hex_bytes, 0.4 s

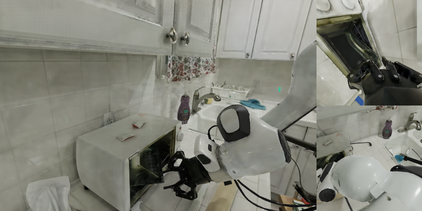R 39 383 433, -69 62 37, 27 70 -66, 41. Camera 471, 1 29 96, 100 -4 0

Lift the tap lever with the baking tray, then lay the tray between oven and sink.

81885B83782C7BF46DA6C
